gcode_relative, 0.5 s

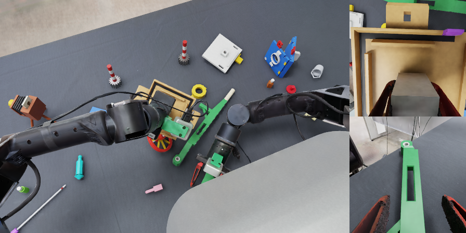R 233 -40 47, -57 73 -38, 78 62 1, 51. L 433 -6 189, 34 -41 -85, -50 68 -53, 32. Camera 169 79 783, 37 -16 -91, -40 -92 0

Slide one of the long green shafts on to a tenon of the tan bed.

T1 G91 G1 X-7.7 Y9.0 Z-7.5 A-0.4 B0.0 C0.1 S37.3
T2 G91 G1 X0.0 Y0.0 Z0.0 A0.0 B0.0 C0.0 S0.0
